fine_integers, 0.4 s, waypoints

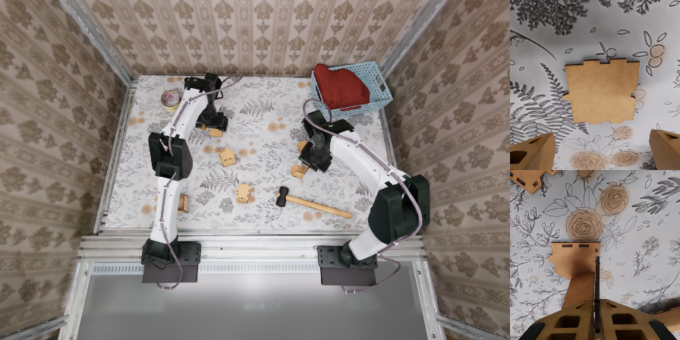R 308 -179 92, 0 2 -100, -57 -82 -1, 2. L 480 191 42, -2 0 -100, -14 -99 1, 64. Camera 23 21 850, 33 0 -94, 2 -100 1
30829,-17866,9171,-29825,9389,133,210,47960,19122,4158,31299,-2165,-296,6358

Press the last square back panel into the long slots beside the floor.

30321,-18201,9152,-30067,9470,451,0,47967,19024,4549,31274,-2211,-187,6436
